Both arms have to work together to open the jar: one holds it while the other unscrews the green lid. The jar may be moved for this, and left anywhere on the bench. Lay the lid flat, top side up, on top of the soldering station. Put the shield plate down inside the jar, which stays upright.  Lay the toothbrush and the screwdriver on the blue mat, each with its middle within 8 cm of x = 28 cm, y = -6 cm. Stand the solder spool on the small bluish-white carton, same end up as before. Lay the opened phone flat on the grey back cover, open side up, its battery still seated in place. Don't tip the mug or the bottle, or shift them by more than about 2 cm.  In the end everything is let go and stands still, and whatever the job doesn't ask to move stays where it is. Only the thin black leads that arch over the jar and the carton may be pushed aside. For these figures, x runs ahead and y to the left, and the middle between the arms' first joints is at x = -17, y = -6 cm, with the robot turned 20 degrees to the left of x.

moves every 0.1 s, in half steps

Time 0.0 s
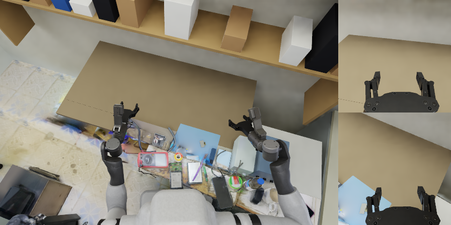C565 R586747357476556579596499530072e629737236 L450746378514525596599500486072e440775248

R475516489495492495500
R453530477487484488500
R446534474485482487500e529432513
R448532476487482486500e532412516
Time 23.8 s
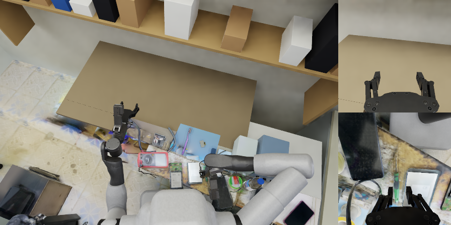C565 R552801293501600494401501486027e618695284 L450746378514525596599500486072e440775248

R509500496e515516485
hold
hold
hold
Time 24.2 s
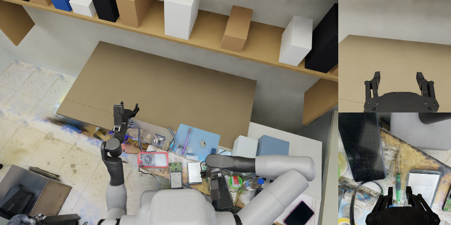C565 R553801293501600494401500486027e620696282 L450746378514525596599500486072e440775248

hold
R500514492500500500495
R503526483500500500495
R504528477
R503518483
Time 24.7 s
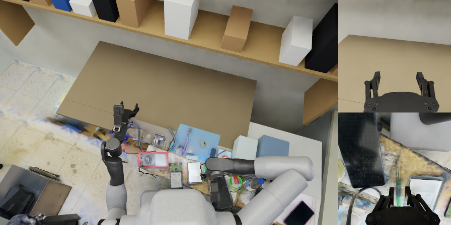C565 R554805290501600495401500486022e620699283 L450746378514525596599500486072e440775248

R502516491e505522497
R502518498e505524497
R500518498
R500514500
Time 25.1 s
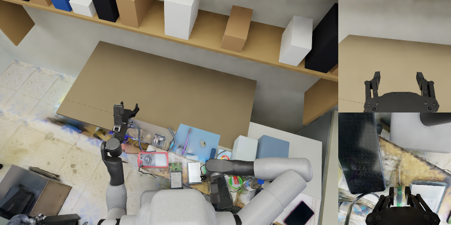C565 R554808289501600494401500486022e620702282 L450746378514525596599500486072e440775248

R498514502
R500516502
R502512500
R502506498
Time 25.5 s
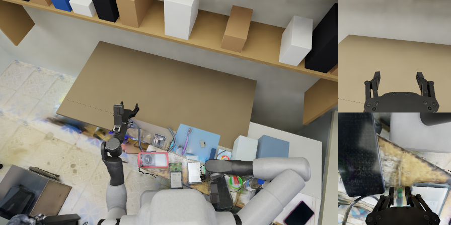C565 R554810290501600494401500486022e620703283 L450746378514525596599500486072e440775248

Re502510498
Re504510497
hold
hold
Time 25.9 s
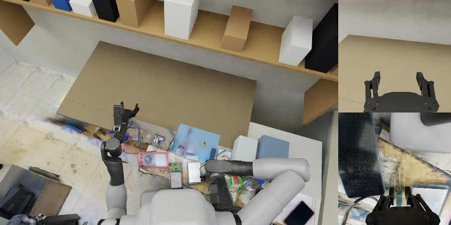C565 R554811289501600494401500486022e620704283 L450746378514525596599500486072e440775248

R500500502500500500477
R500502500500500500477
R500500500500500500488
R500500500500500500489
R500500500500500500489
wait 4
R475472507
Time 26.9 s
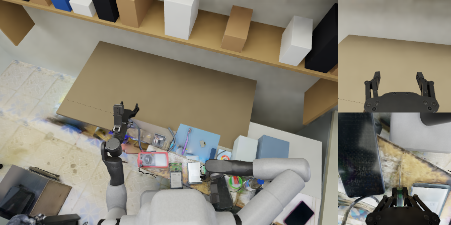C565 R553810289501600493401501487012e619704284 L450746378514525596599500486072e440775248

R450444516
R433452532
R434472538502500502490
R440484536502504500490
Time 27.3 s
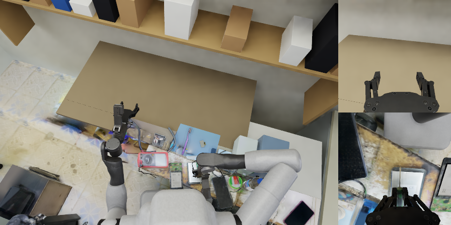C565 R542802294501600493401500487012e612701291 L450746378514525596599500486072e440775248

R457490551502510500490e451476538
R470494565500514500490e459472529
R482494573502516500490
R490498571502516500490
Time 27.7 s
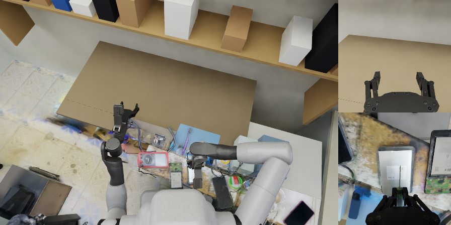C565 R536801306501600493400500497012e604698297 L450746378514525596599500486072e440775248

R492500575502518500490
R494502573500518500490
R496502570500518500490e474488513
R496500574502520500490e471488516
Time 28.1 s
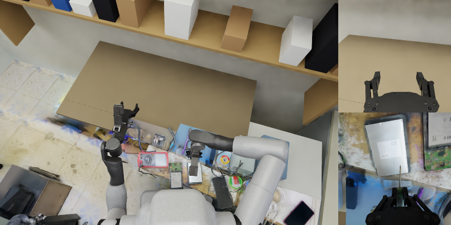C565 R535801318499600493400500509012e600698299 L450746378514525596599500486072e440775248

R500500573502518500490
R498502572500518500490
R496504570500520500490
R494504564502518500490
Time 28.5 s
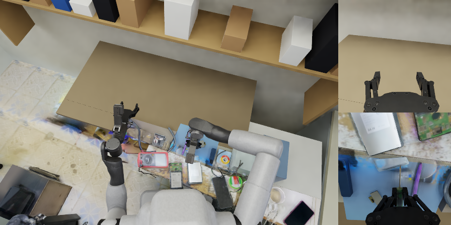C565 R534802335499600494403500524012e595699302 L450746378514525596599500486072e440775248

R496504544502510500490
R497514525500506500490e476496511
R497524517e477498509
R503524516502504498490
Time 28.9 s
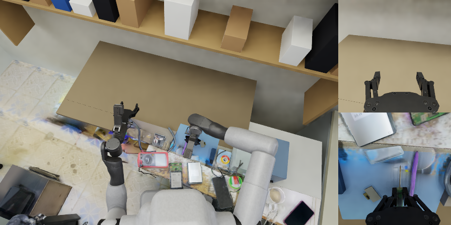C565 R534804340498600494404500528012e591699304 L450746378514525596599500486072e440775248

R500520512
R500518508
R500516508500502500490
R499514506
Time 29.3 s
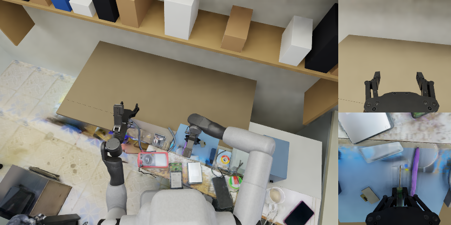C565 R534808342498600494405500530012e589701304 L450746378514525596599500486072e440775248

R499514506
R499514506500502500490
R499510504
R498504502
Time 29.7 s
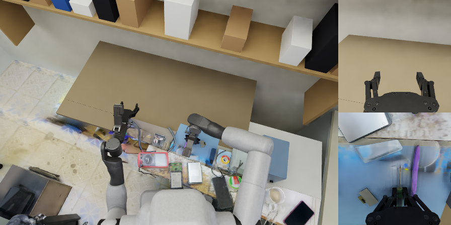C565 R534810343498600494405500531012e588703305 L450746378514525596599500486072e440775248

hold
hold
hold
R498500498500500500514
R500500498500500500511
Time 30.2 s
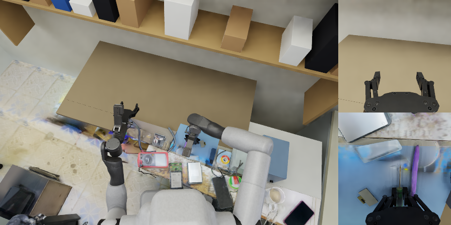C565 R534810343498600494405500531013e588703305 L450746378514525596599500486072e440775248

R500500500500500500508
hold
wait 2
R502468500500498500500 L510510478503508504500
R504438499 L520520455507518507500
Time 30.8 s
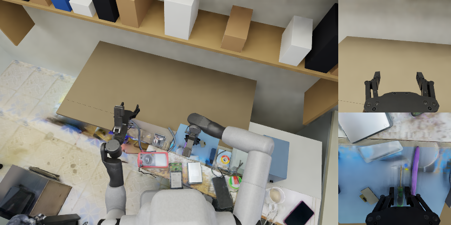C565 R534807342498600494405500531021e589701305 L452746376518523596598502482072e438775245

R505424503500496500500 L519530443508520509500
R503450504 L509524462504512507500
R519456502500488500500 L512522459504514507500
R538450497498478500500 L520522447508520509500
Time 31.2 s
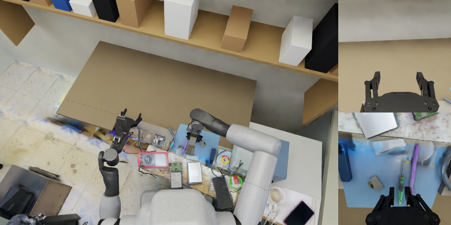C565 R537796342499600493403501523021e592695303 L455750366528519594595508470072e432775232

R543444500500478502500e528452478 L519530443506520509500
R545448499500476502500e526450477 L521534441506520509500
R551448498500474498500 L522532437508522511500
R547454499500476498500 L519532441506520509500
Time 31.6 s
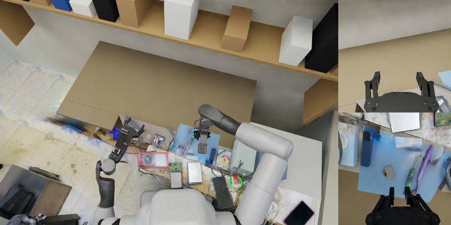C565 R546785342500600492400500505021e598687298 L460756354541515590588517456072e426771219

R544454497500476500500 L519532443506520509500
R550452496500474500500 L522530438506522511500
R544454497500476500500 L519530441506520509500
R522474500500488500500e507476486 L519530441506520509500
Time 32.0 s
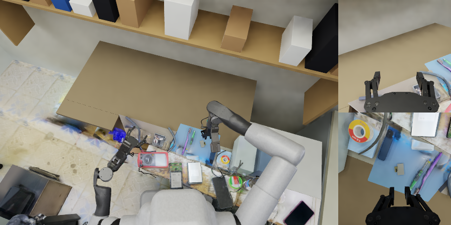C565 R554777341501600491401500489021e603683294 L465760343554513583579525445072e422767209

R507492503e495482497 L522534438506522511500
R504500501 L519532443506520511500
L519532443506520509500
L521532439508520509500
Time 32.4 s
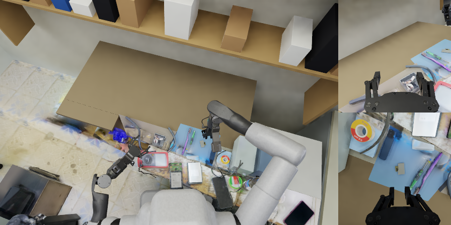C565 R555777341501600491401500488021e603681293 L470766331565512575568534435072e419762201

L519532443506520509500
L519532443506520509500
L521532439508522511500
L519532443506520511500
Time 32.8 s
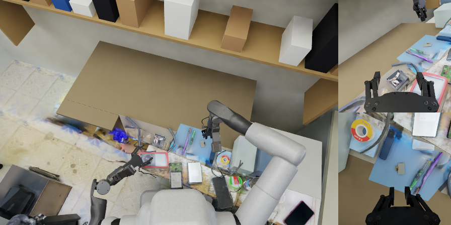C565 R555777341501600491401500488021e603681293 L475771319575513565555542428072e417758196

L519530443506520511500
L522530438508522509500
L521530443506520509500
L523532442506520509500
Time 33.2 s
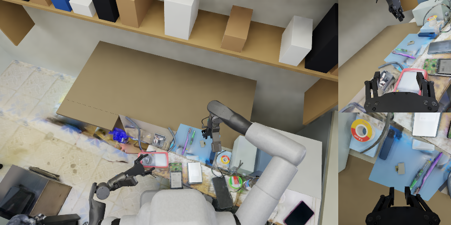C565 R555776341501600491401500488021e603681293 L479776308583514554541550424072e415754193

L526530436508524509500
L523530440506522509500
L524534446506520509500
L528538444508522511500
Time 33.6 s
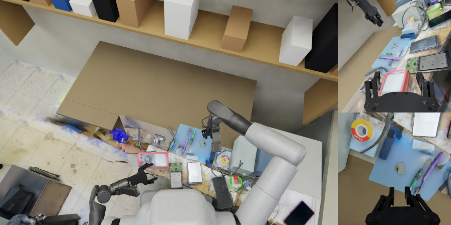C565 R555776341501600491401500488021e603681293 L484782296589518542525557422072e414752192

L527536450506522509500
L528538454505522507500
L530544457508522509500
L527540462508520509500
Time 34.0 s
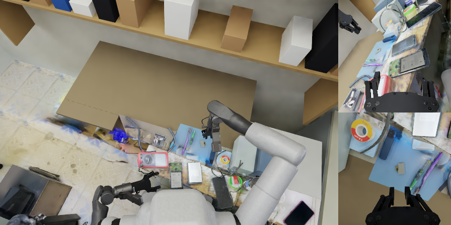C565 R555776341501600491401500488021e603681293 L489790287593521530511562422072e413753193

L518522478505512503500
L515518485503508504500
L515520483503510504500
L515518481505510503500
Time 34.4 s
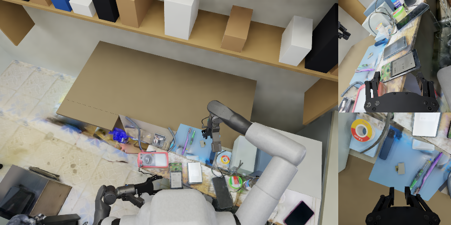C565 R555776341501600491401500488021e603681293 L493795282595524522501565424072e414754195

L511518486505508503500
L512512489502506502500
L509510492502506502500
L508510490502506502500
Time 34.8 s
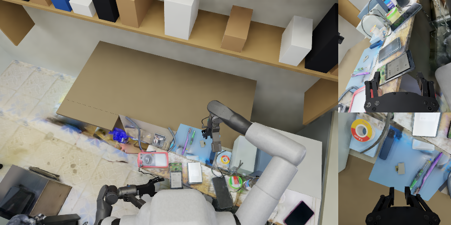C565 R555776341501600491401500488021e603681293 L495798280595525518497566425072e415755196

L508510490
L508510490500504502500e491498508
L507508493500504502500e487498509
L503506495
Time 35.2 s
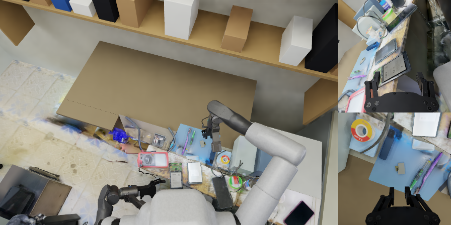C565 R555776341501600491401500488021e603681293 L496799278595526516494567426072e414755196

hold
hold
hold
L502506500514504497460
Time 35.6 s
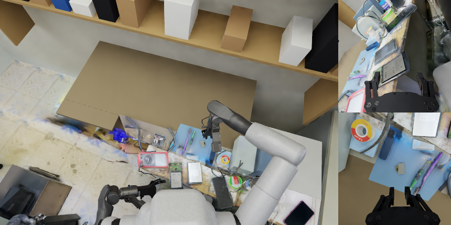C565 R555776341501600491401500488021e603681293 L496800278595526515493568427067e415756197

L504512499527508495460
L507514503531510492464
L505514505531508492483e522524518
L505512507531508492493e471502536
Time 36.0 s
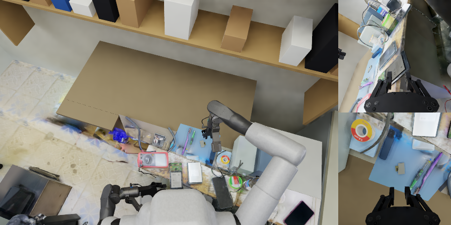C565 R555776341501600491401500488021e603681293 L497802278597518515493583445026e419760199

L506512499531510492500
L505516495533512491500
L507516493533514491500e470502547
L507516495533514491500e479506547
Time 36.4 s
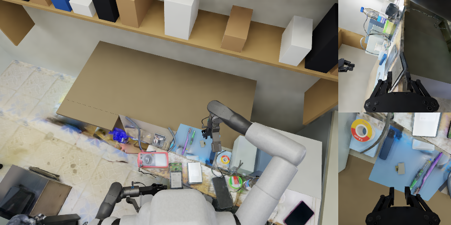C565 R555776341501600491401500488021e603681293 L499805278599510510494594466025e411760207

L506516499533512491500
L506514499531510492500
L506514499531510494500e471496559
L508516498531510494500e473496560
